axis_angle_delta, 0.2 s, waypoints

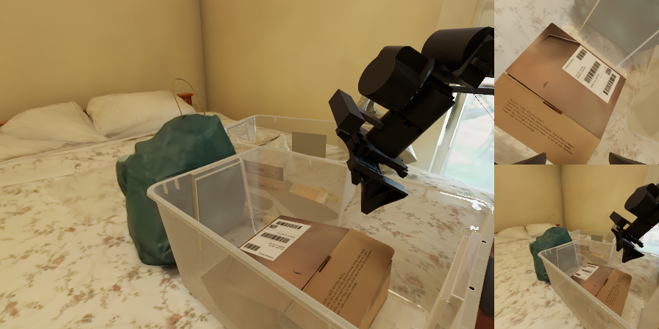R 269 339 206, 47 19 -86, 65 -74 19, 74. Camera 107 766 449, 67 -61 -42, -67 -74 0

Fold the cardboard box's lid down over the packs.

done
